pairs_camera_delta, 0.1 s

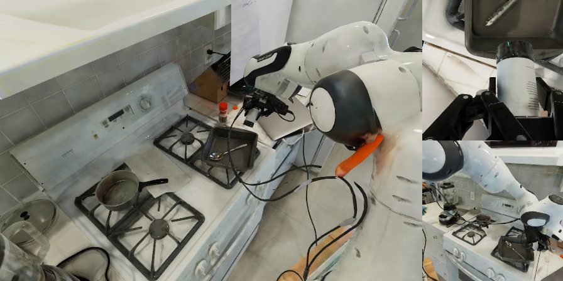R 175 -108 989, -28 54 79, -94 -33 -10, 46. Camera 786, -1 -71 -71

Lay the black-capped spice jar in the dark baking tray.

position x=-16 y=+23 z=-20 rotation rx=-10.4 ry=+5.5 rz=+6.0 grip=-40
